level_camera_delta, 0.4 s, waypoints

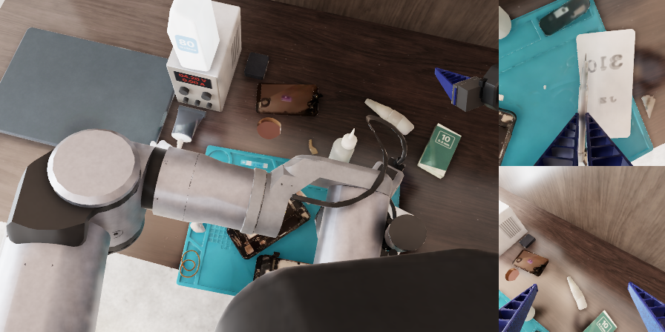R 309 534 342, -32 60 73, 93 5 37, 103. L 176 735 129, 26 95 15, 82 -14 -56, 10. Camera 777, 0 94 33, 100 0 0

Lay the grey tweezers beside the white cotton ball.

L388477514500481499493
